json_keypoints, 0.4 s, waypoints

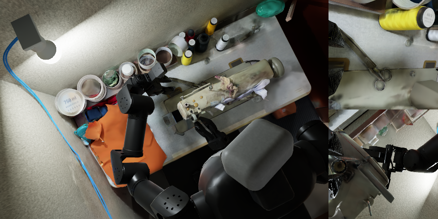R 226 6 120, 91 30 28, 0 -69 73, 28. L 430 38 70, -14 -64 -75, -98 -2 20, 32. Camera 248 165 1269, 8 -4 -100, -44 -90 0
{"right": {"points": [116.6, -30.5, 86.2, 225.8, 22.2, 102.6, 226.0, -10.6, 137.3]}, "left": {"points": [447.2, 114.6, 160.9, 404.5, 37.3, 75.5, 455.9, 38.1, 65.2]}}

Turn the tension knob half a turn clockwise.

{"right": {"points": [115.4, -44.8, 109.1, 224.9, 8.8, 99.0, 224.9, -3.9, 145.1]}, "left": {"points": [447.1, 114.6, 160.9, 404.2, 37.3, 75.6, 456.3, 38.1, 65.1]}}
